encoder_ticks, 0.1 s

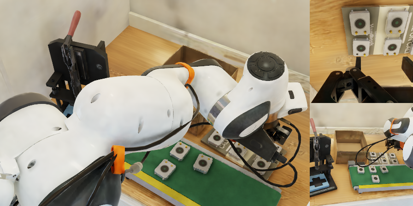R joints -19 55 3 -69 3 144 -15, 809 -231 104, 34 -2 -94, 7 100 1, 67. Camera 149 -369 899, 54 40 -74, 59 -81 0
1834,2674,2080,1258,2080,3688,1882,67

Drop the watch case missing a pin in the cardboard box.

1812,2790,2089,1352,2093,3776,1864,68
